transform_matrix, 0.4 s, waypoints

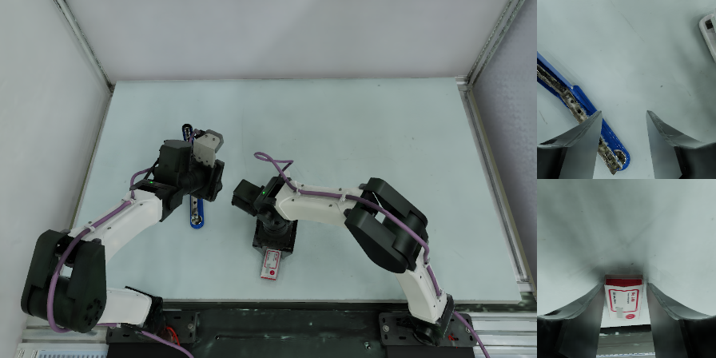R 183 31 18, 9 -1 -100, -18 -98 -1, 44. L 335 189 103, 67 -34 -66, -46 -89 0, 45. Camera -170 3 961, 51 4 -86, 2 -100 -4
right matrix: 0.980 -0.178 0.092 0.183 -0.179 -0.984 -0.007 0.031 0.091 -0.010 -0.996 0.018; gripper: 0.044
left matrix: 0.585 -0.459 0.668 0.335 -0.305 -0.888 -0.343 0.189 0.751 -0.003 -0.660 0.103; gripper: 0.045

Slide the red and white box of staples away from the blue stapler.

right matrix: 0.979 -0.181 0.095 0.183 -0.181 -0.983 -0.002 0.032 0.094 -0.015 -0.996 0.019; gripper: 0.034
left matrix: 0.592 -0.452 0.667 0.335 -0.302 -0.892 -0.336 0.188 0.747 -0.002 -0.665 0.103; gripper: 0.046
